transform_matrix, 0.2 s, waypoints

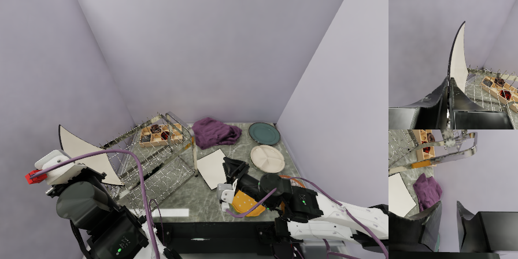R 173 -31 385, 65 74 -17, 32 -6 95, 27. L 92 411 515, 63 77 9, 76 -64 11, 5. Camera -101 72 880, 67 2 -74, 0 -100 -3
right matrix: -0.693 0.320 0.646 0.173 0.666 -0.062 0.744 -0.031 0.277 0.946 -0.170 0.385; gripper: 0.027
left matrix: -0.144 0.759 0.635 0.092 -0.001 -0.641 0.767 0.411 0.990 0.110 0.093 0.515; gripper: 0.005

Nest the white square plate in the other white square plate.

right matrix: -0.781 0.340 0.524 0.156 0.555 -0.008 0.832 -0.003 0.287 0.940 -0.182 0.376; gripper: 0.028
left matrix: -0.134 0.767 0.627 0.090 0.006 -0.632 0.775 0.410 0.991 0.108 0.080 0.512; gripper: 0.000
